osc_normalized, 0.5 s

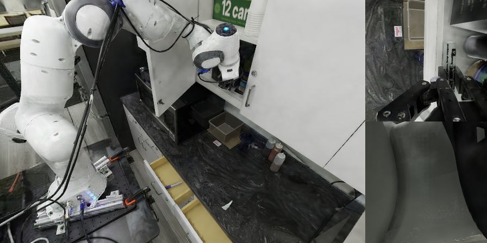R 756 25 556, 42 20 -88, 89 10 45, 16. Camera 144 -528 1036, 38 64 -67, 85 -52 -1

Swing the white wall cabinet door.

[-0.337, -0.077, 0.123, 0.008, 0.006, 0.055, 1.00]
